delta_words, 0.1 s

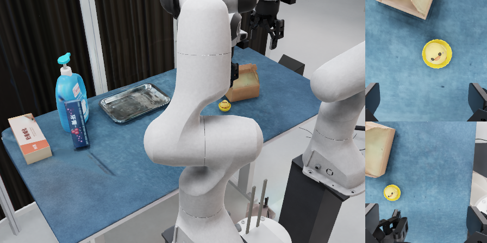R 265 592 1203, 0 100 -2, 56 -2 -83, 85. L 135 762 1237, -2 100 1, 64 2 -77, 85. Camera 890, 0 61 79, 100 0 0

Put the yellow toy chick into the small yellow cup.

L left 3 up 5 near 18 tipnear 1 cw 1 tipright 1 open 1
